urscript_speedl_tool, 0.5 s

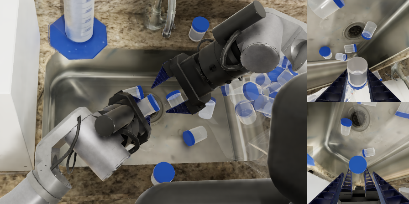R 152 745 387, -45 89 2, 58 31 -76, 65. L 111 790 375, 37 74 57, -57 -30 76, 40. Camera 954, 15 88 44, 99 -17 0

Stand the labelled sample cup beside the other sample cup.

speedl(in_tool([0.005, -0.003, 0.067, 0.00, -0.02, 0.01]), a=5) # right
rq_move(118) # right
speedl(in_tool([0.000, 0.000, 0.000, 0.00, 0.00, 0.00]), a=5) # left
rq_move(186) # left
